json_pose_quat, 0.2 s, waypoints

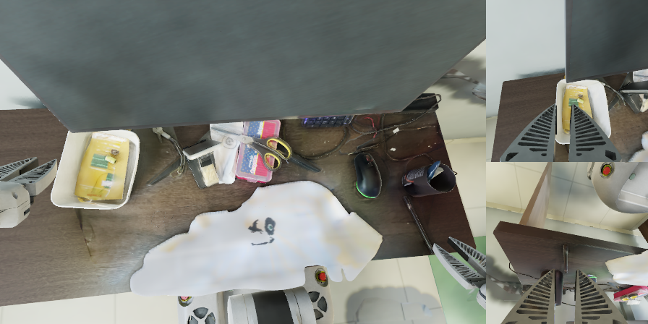R 359 -404 62, 72 17 -67, -24 97 0, 35. L 588 438 205, 57 -12 -81, -19 -98 1, 25. Camera 398 158 772, 28 -14 -95, -11 -99 11
{"right": {"position": [0.359, -0.404, 0.062], "rotation": [0.405, -0.111, 0.906, 0.047], "gripper": 0.035}, "left": {"position": [0.588, 0.438, 0.205], "rotation": [0.032, 0.947, -0.091, 0.306], "gripper": 0.025}}

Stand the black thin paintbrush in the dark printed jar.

{"right": {"position": [0.360, -0.406, 0.035], "rotation": [0.405, -0.109, 0.907, 0.046], "gripper": 0.028}, "left": {"position": [0.589, 0.438, 0.205], "rotation": [0.033, 0.947, -0.091, 0.306], "gripper": 0.026}}
